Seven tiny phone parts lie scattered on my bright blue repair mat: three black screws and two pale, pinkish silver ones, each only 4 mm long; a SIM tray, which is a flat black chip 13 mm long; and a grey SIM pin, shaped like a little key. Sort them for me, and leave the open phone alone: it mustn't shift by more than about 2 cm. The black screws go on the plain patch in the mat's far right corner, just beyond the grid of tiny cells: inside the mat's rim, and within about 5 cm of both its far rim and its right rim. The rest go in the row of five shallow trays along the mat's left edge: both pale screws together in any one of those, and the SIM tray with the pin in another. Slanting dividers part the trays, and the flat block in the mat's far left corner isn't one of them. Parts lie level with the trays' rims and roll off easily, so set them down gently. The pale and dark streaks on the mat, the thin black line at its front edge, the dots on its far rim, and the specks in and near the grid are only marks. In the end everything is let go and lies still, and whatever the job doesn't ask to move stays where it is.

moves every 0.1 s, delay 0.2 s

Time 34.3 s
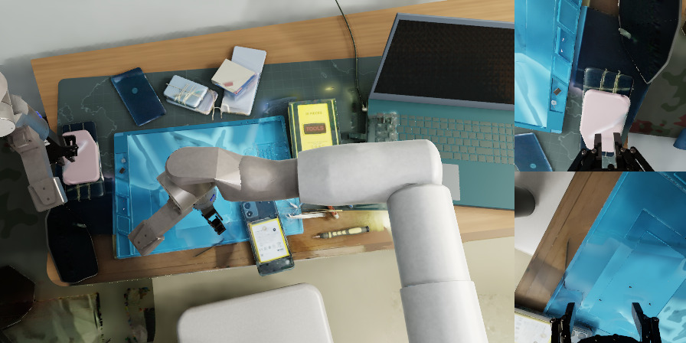C572 R468731303501600500438501578070e547649299 L397718330500600500407500463014e390629253

R508516502500499500460
R509519503500499500476e504497500
R508516501500499500488e502492501
R508510504
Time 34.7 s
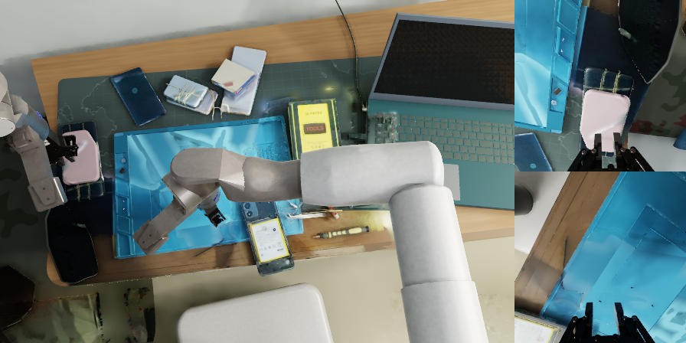C572 R470735304500600499437500578021e548650299 L397718330500600500407500463014e390629253

R504508502
R502509501
R501508501
R501507500e496495500
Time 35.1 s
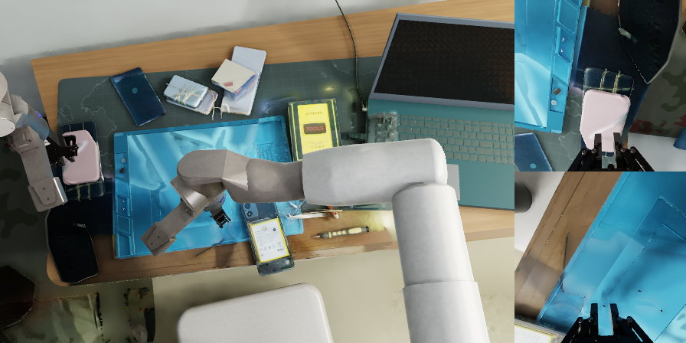C572 R472739305500600500437500578014e548649299 L397718330500600500407500463014e390629253

R500506500e496493500
R501504503
R501504502
R502503502
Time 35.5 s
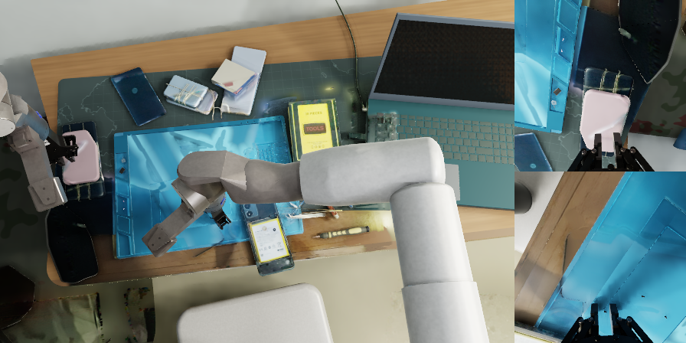C572 R471741304500600500437500578013e547648299 L397718330500600500407500463014e390629253

R502503501
R502503501
R502503501
R502503501
R502503501
R502503501
R502503501
R502503501
R502503501
R502503501
R502503501
R502504501500500500492
R502505502500500500492
R502504501
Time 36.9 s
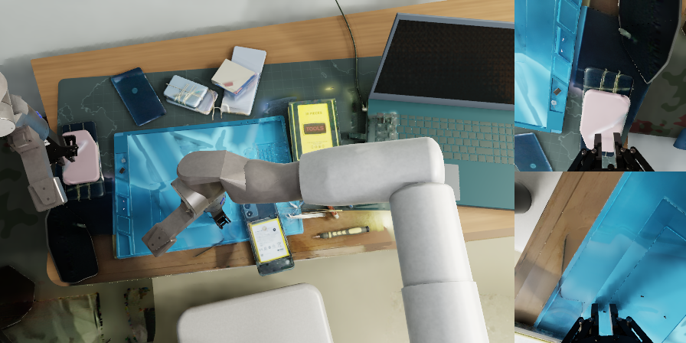C572 R471741304500600500437500577011e547648299 L397718330500600500407500463014e390629253

R501502501
R501499501
R501496500
R501493500
R501490501
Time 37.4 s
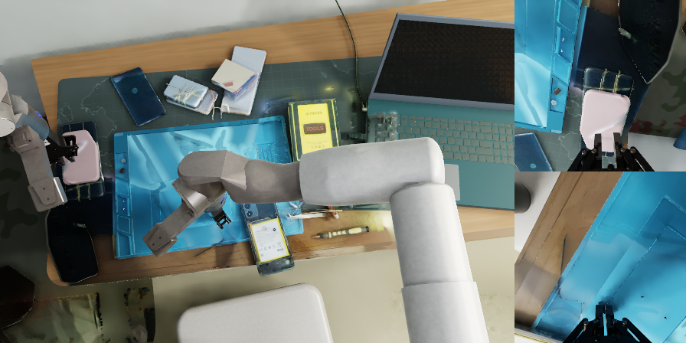C572 R471741305500600500437500577003e547648299 L397718330500600500407500463014e390629253

R500490501e498487500
R499492501e497487500
R500496503
hold
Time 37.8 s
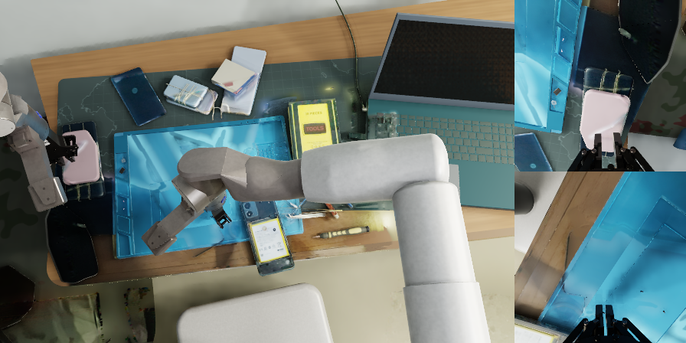C572 R472738305500600500437500578003e548645299 L397718330500600500407500463014e390629253

hold
hold
R504496507500500500496
R510493514
R520492529
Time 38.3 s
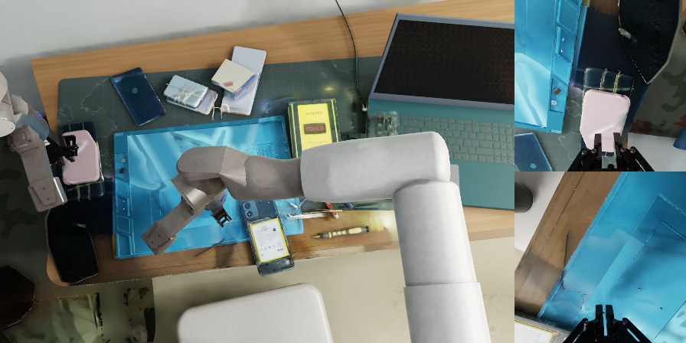C572 R472738305500600500437500577003e548643299 L397718330500600500407500463014e390629253

R527493539500500500509
R534495549
R537497552
R538499553e512494499
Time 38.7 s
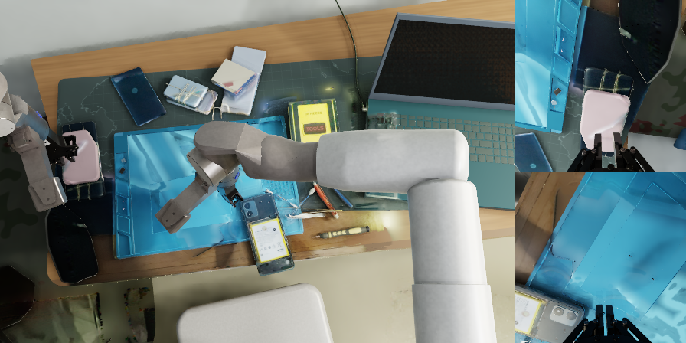C572 R479735317500600499435501576003e553641299 L397718330500600500407500463014e390629253

R537501552e507496499
R536503550
R534505546
R528508537
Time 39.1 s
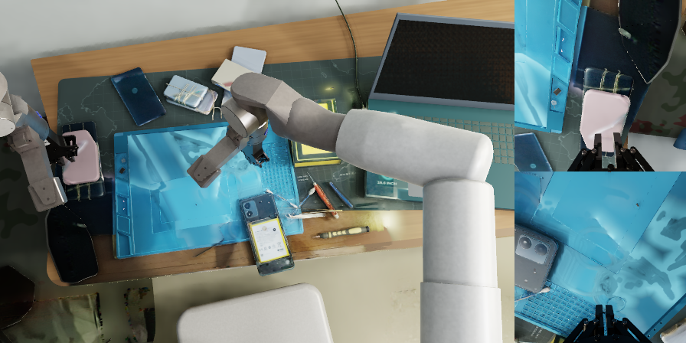C572 R494735340499600500435500576003e557640299 L397718330500600500407500463014e390629253

R523510530
R515511518
R510511511
R505510504e493500500
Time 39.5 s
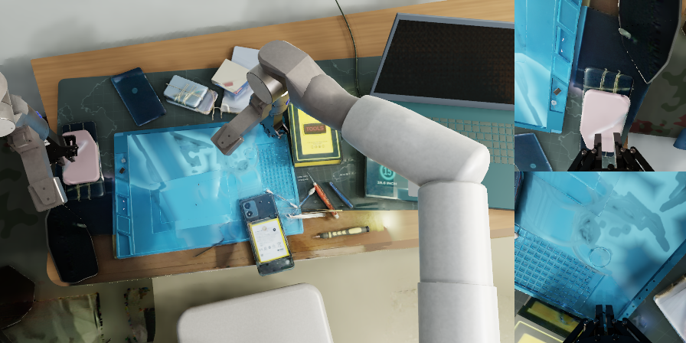C572 R502737353499600500436500577003e556642299 L397718330500600500407500463014e390629253

R502509501e493497500
R502505501
R501503501
hold
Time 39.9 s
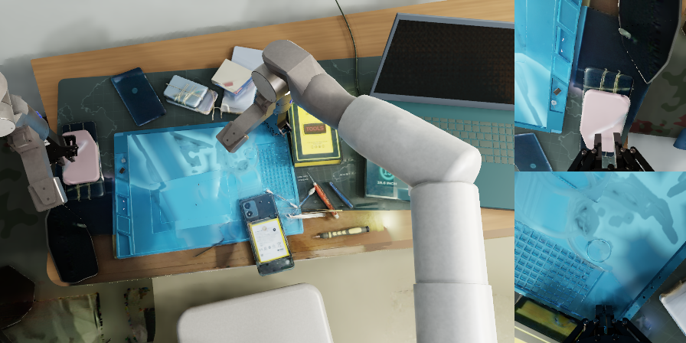C572 R504741354500600499436501577003e554644299 L397718330500600500407500463014e390629253

hold
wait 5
R500494500500500500514
R500487500500500500511
R492484495500501500506
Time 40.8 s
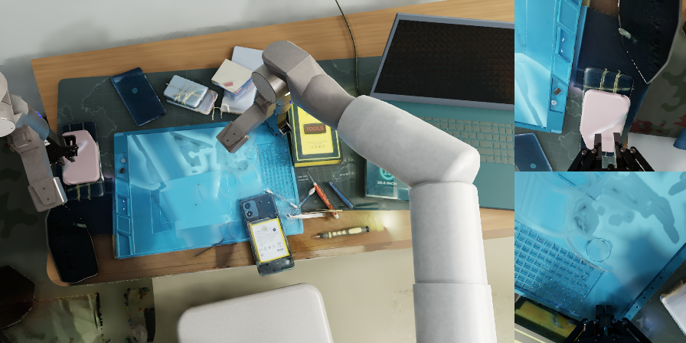C572 R504741354500600499436500577007e554643299 L397718330500600500407500463014e390629253

R483485489
R466487477
R455488470
R446491464
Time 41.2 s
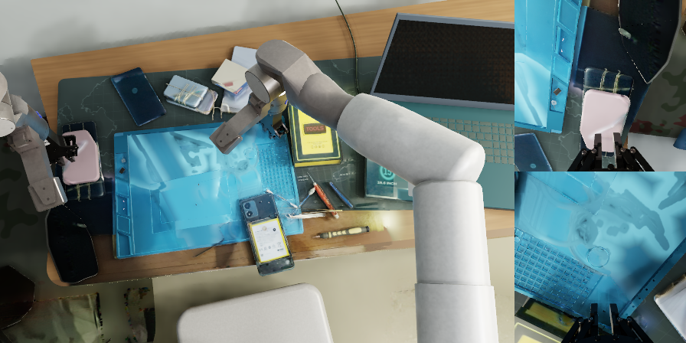C572 R498736350501600499438501578014e552640299 L397718330500600500407500463014e390629253

R444494462
R445498461
R447500463
R456505468
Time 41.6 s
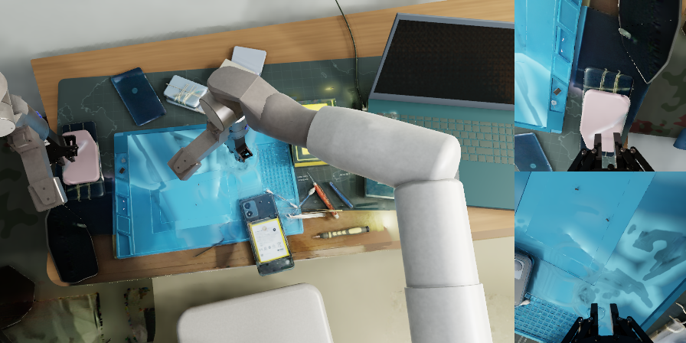C572 R480734336501600500438501578014e545639298 L397718330500600500407500463014e390629253

R462508472
R475510482
R483510488
R493510496
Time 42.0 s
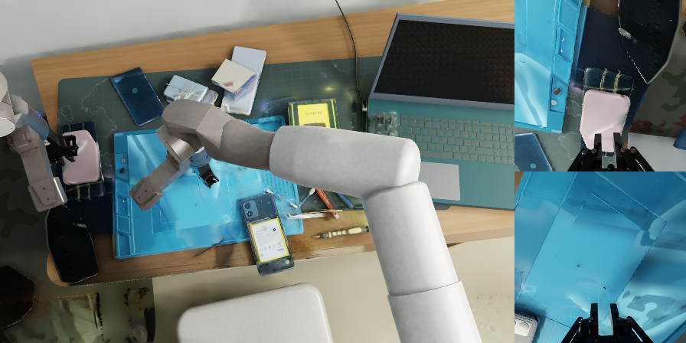C572 R464737324500600500437500578014e534641297 L397718330500600500407500463014e390629253

R497509498
R500508500
R500506500
R501503500
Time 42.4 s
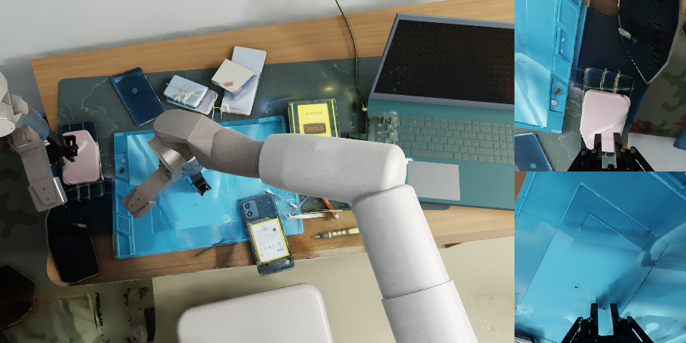C572 R461740322500600499437500578014e531643296 L397718330500600500407500463014e390629253

R501503499
R501503499
R501503499
R501503499
R501503499
R501503499
R501503499
R501503499
R501503499
R501502499
R501502499
R501503499
R501503499500500499492
R501504499500500499492
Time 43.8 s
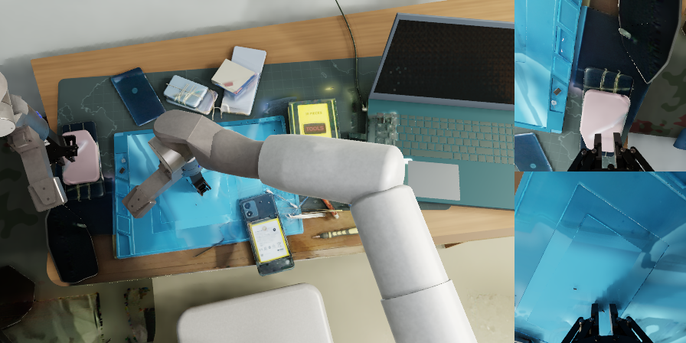C572 R461741322500600500437500578013e531644296 L397718330500600500407500463014e390629253

R502504499
R502502499
R502499499
R501496499
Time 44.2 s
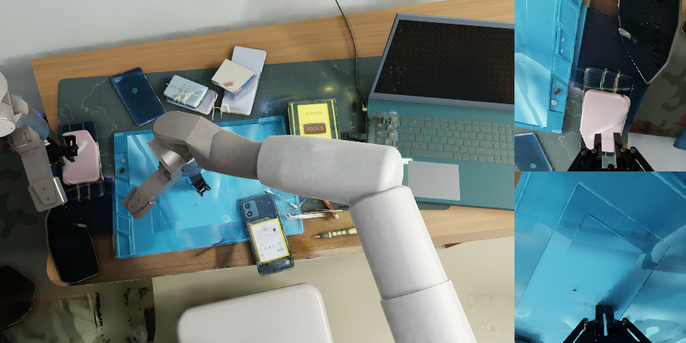C572 R461742322500600500437500578003e531644295 L397718330500600500407500463014e390629253

R501492499
R501489501
R500489502
R499491501
R499494500
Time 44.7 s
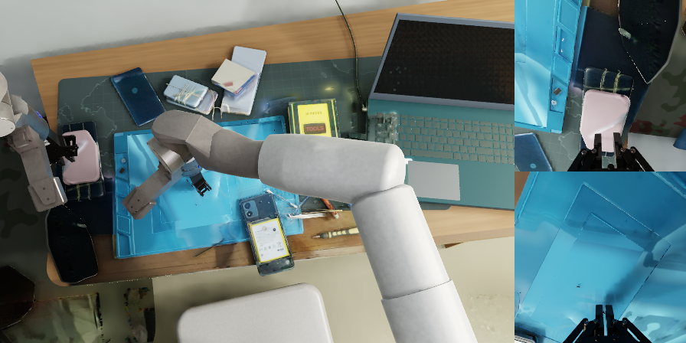C572 R461740321501600500437501577003e531643296 L397718330500600500407500463014e390629253

R499496501
R500497501
R499497501
R499498501
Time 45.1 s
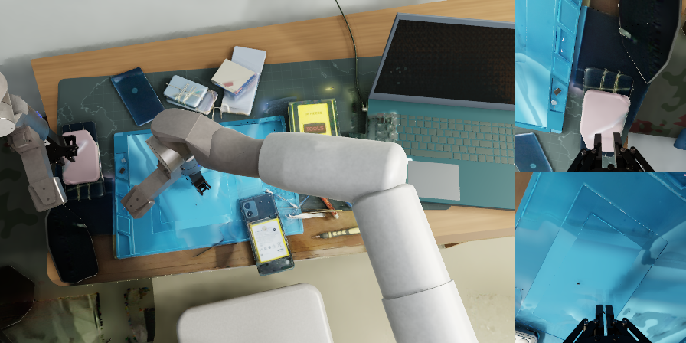C572 R461738322501600500437501578003e531642296 L397718330500600500407500463014e390629253

R499498501
R499498500
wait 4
R509496506500500500496
R517493512
R531492524
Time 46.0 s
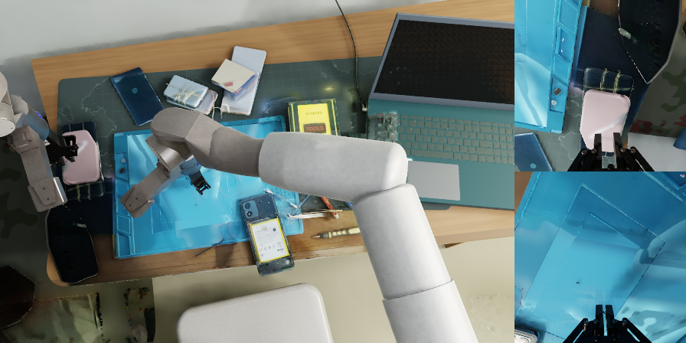C572 R461737322501600499437501578003e532641296 L397718330500600500407500463014e390629253

R542494530501500500509
R551497536
R554500537
R553503537
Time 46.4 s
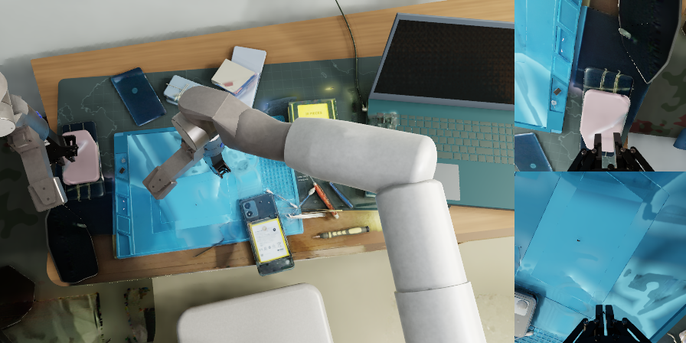C572 R474735331500600500436500577003e541639298 L397718330500600500407500463014e390629253

R552505536
R544507530
R538510525
R525512516
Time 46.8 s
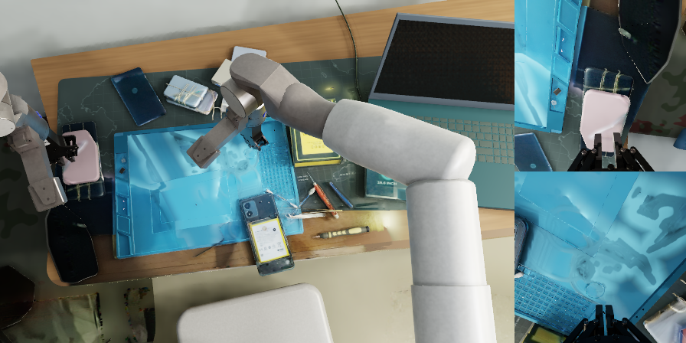C572 R493735346500600500436500577003e551639299 L397718330500600500407500463014e390629253

R517513509
R508512503
R505510501
R502508500
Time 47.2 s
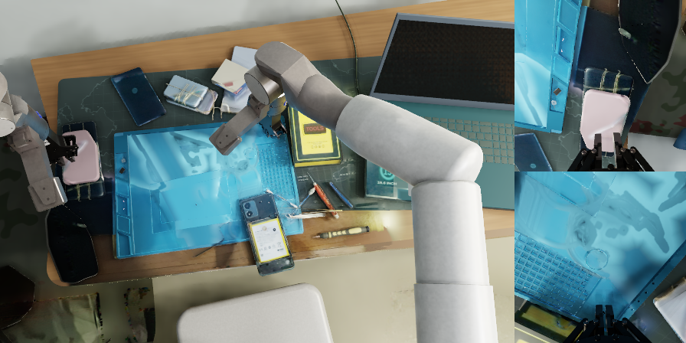C572 R501739352500600500437500578003e554641299 L397718330500600500407500463014e390629253

R502506500
R501504501
R501503501e496497500
R501502500e496497500
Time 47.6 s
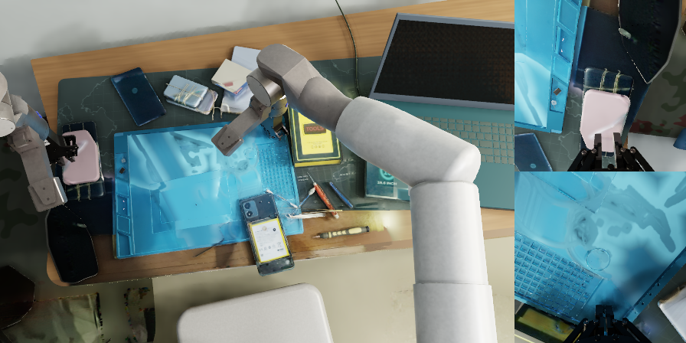C572 R502741353500600500437500578003e554643299 L397718330500600500407500463014e390629253

R502500501
hold
hold
hold
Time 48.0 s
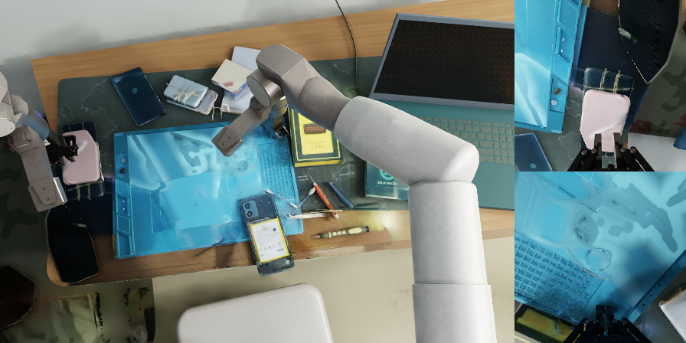C572 R502741353500600500437500578003e553642299 L397718330500600500407500463014e390629253

R501495500500500500514
R501488500500500500511
R494485495500500500506
R487487489
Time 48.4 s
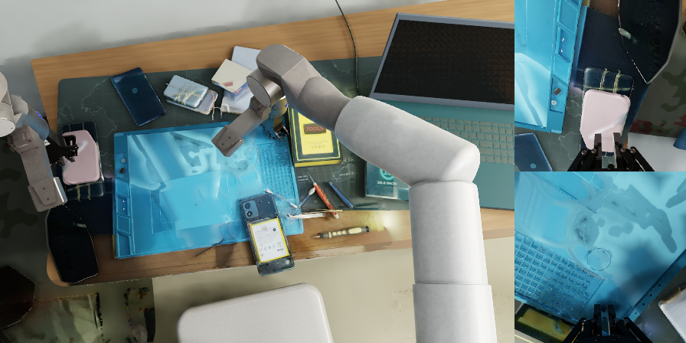C572 R502740352500600500437500577011e553641299 L397718330500600500407500463014e390629253

R474489476
R466490468
R457492461
R454493458
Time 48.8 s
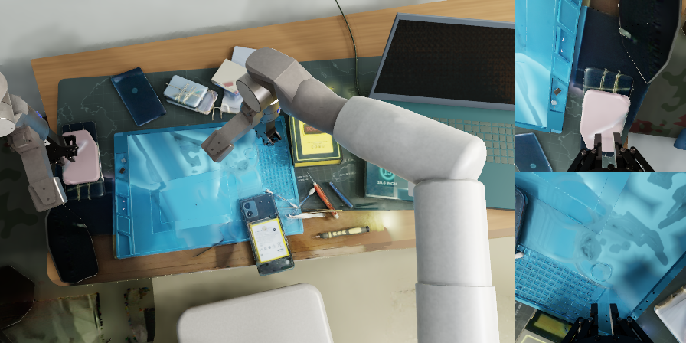C572 R496736346501600500438501578014e553637299 L397718330500600500407500463014e390629253

R452496456
R452498456
R456502459
R459505461
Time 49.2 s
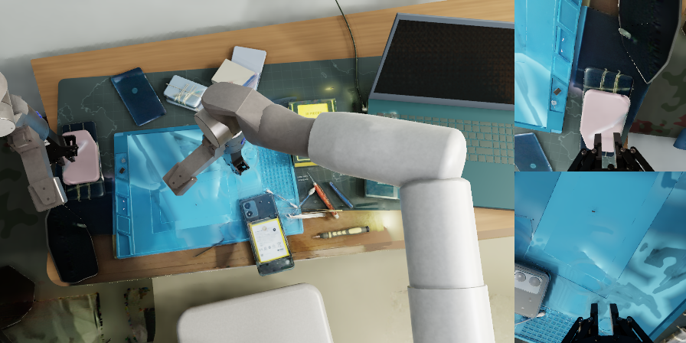C572 R476734327501600500438500578014e545635298 L397718330500600500407500463014e390629253

R466508467
R471509471
R481510481
R488510488e493516499
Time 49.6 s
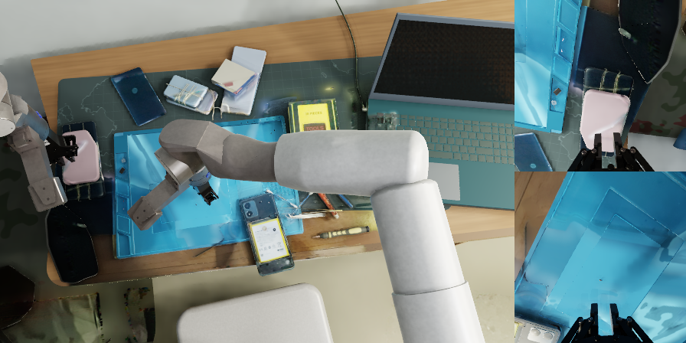C572 R464736314500600500437500578014e537637297 L397718330500600500407500463014e390629253

R495510496e498516500
R498511495
R500508499
R500507500
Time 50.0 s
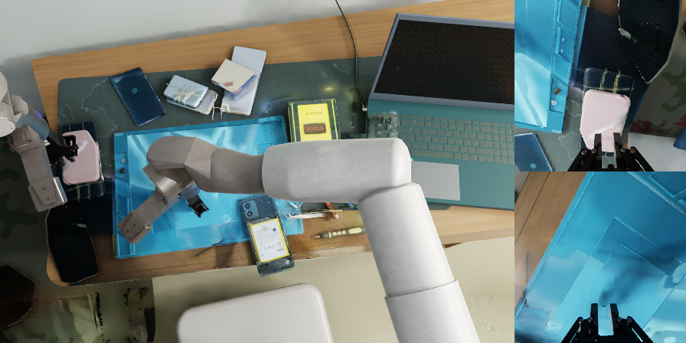C572 R460740310500600500437500577014e533642296 L397718330500600500407500463014e390629253

R500504500
R500503499
R500503499
R500503499
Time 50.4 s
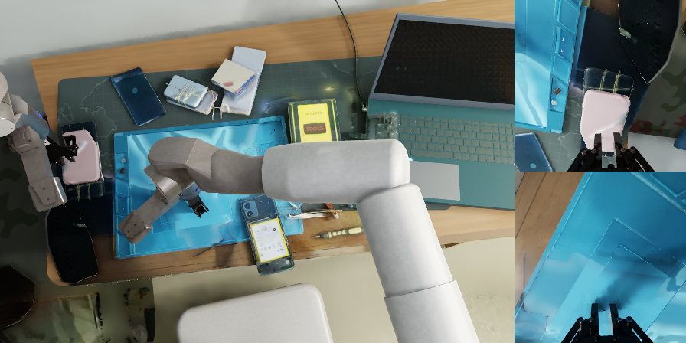C572 R460741310500600500437500578013e533643296 L397718330500600500407500463014e390629253

R501503499
R501503499
R501503499
R501503499
R501503499
R501503499
R501503499
R501503499
R501503499
R501504499500500500492
R501505499500500500492
R501504499
R501502499
R501499499
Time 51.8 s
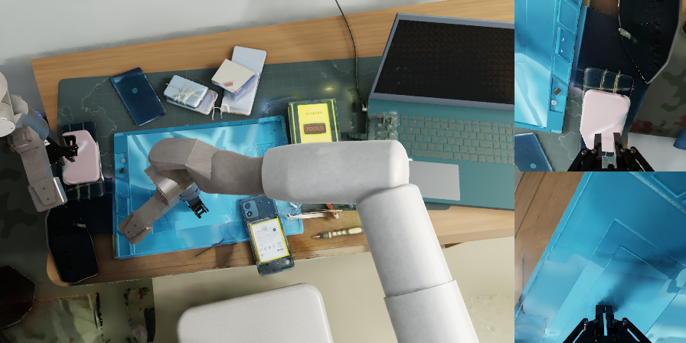C572 R460741310500600500437500578003e533643296 L397718330500600500407500463014e390629253

R501496499
R501493500
R501490501
R500490501
R499492500
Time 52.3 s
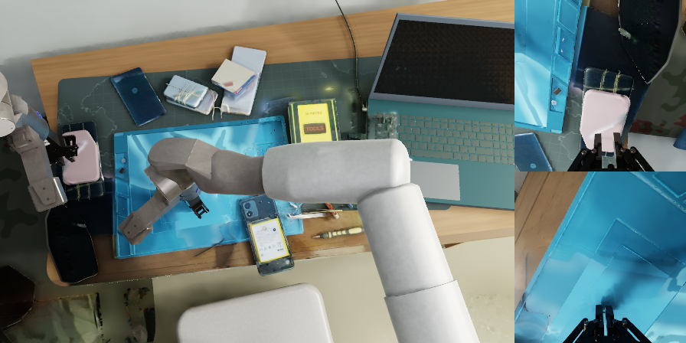C572 R460740310500600500437500578003e533643296 L397718330500600500407500463014e390629253

R499495500
R499497500
R500498500e501504500
Re501504500
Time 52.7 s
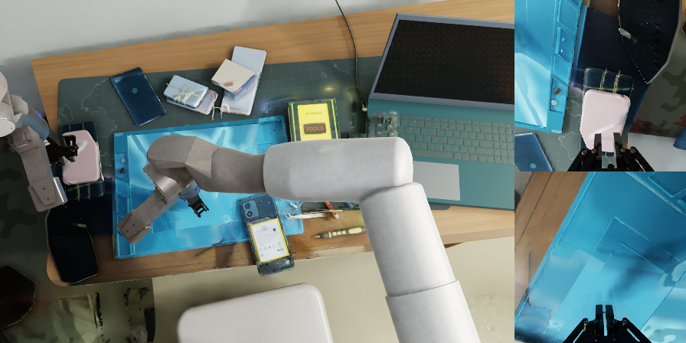C572 R460738310500600500437500578003e534641296 L397718330500600500407500463014e390629253

R499500498
hold
hold
hold
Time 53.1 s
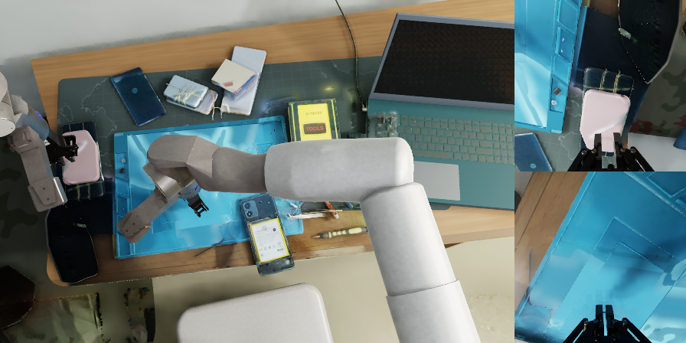C572 R460738310500600500437500578003e534642297 L397718330500600500407500463014e390629253

hold
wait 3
R506496506500500500496
R512493512
R524492525
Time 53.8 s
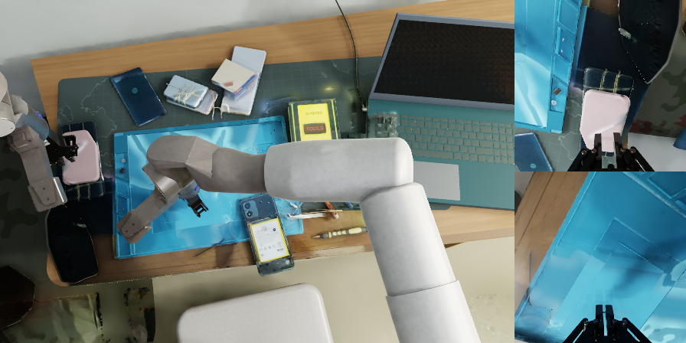C572 R460738310500600500437500578003e535642297 L397718330500600500407500463014e390629253

R532493532500500500509
R541496539
R544497543
R546499545
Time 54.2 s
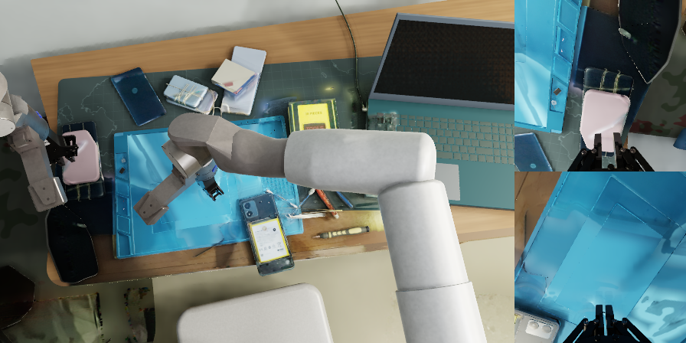C572 R470735320500600499436501577003e542640298 L397718330500600500407500463014e390629253

R545501544
R542503541
R540505537
R533508530
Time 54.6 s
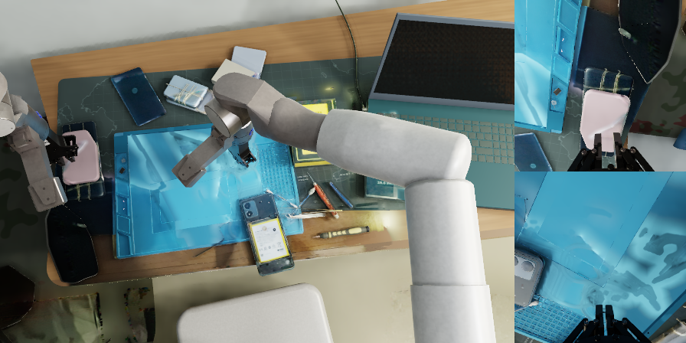C572 R488735339500600500436500577003e551640299 L397718330500600500407500463014e390629253

R528509525
R519510516
R513511510
R506510504
